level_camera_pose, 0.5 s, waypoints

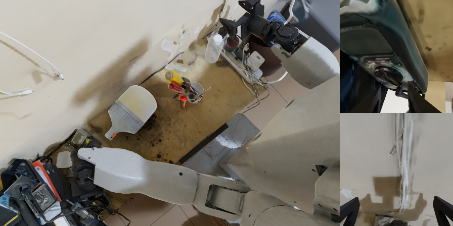R 209 792 505, -65 36 67, 72 0 69, 89. L -261 907 -102, -10 85 -52, 93 27 26, 32. Camera 970, 0 98 20, 100 0 0
R552698376435536567572500569089 L435727224490585448593527526032

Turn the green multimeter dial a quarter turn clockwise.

L435729225490585448593526525019
